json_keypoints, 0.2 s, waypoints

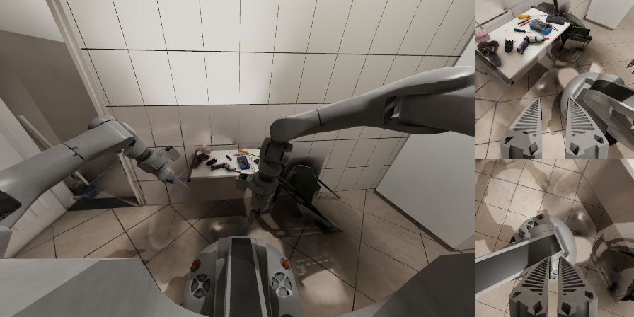R 160 -40 80, 6 14 -99, 92 -38 0, 21. L 304 272 134, 31 -35 -88, -74 -67 0, 65. Base. Camera -241 28 607, 86 -2 -50, -2 -100 1
{"right": {"points": [152.1, -57.0, 198.1, 140.7, -32.0, 79.5, 178.3, -47.6, 79.6]}, "left": {"points": [266.6, 313.6, 240.3, 272.5, 243.1, 134.5, 335.8, 300.1, 134.3]}, "base": [0.0, 0.0, 0.000]}

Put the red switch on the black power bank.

{"right": {"points": [152.2, -57.0, 198.1, 141.3, -32.2, 79.5, 177.9, -47.4, 79.6]}, "left": {"points": [266.7, 313.8, 240.3, 272.5, 243.0, 134.6, 335.8, 300.1, 134.2]}, "base": [9.8, 0.6, 0.000]}
